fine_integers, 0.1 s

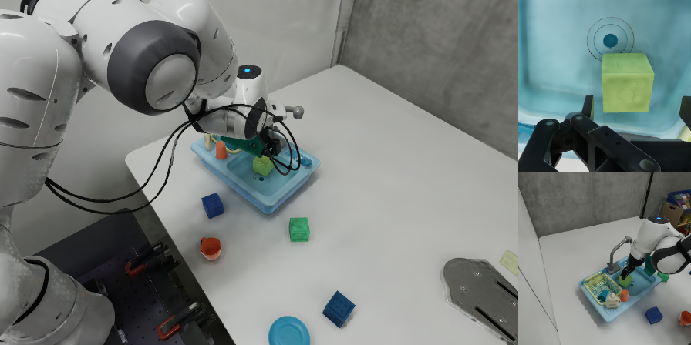R 632 200 125, 18 8 -98, -34 94 1, 84. Camera 191 -363 828, 41 53 -75, 79 -61 0
63191,19966,12496,-5113,28993,667,8370

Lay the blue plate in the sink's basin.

63730,19720,12465,-5169,28711,655,8414
